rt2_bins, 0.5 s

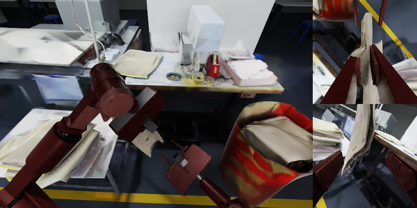R 654 -48 23, 77 63 -13, 62 -67 41, 63. L 662 18 146, 27 -30 -92, -63 67 -40, 9. Base. Head 0 43. Camera 325 -1 580, 73 1 -68, 1 -100 1

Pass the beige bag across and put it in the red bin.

0 160 155 123 128 128 128 84 128 128 128 128 128 128 255 128 128 128 128 128
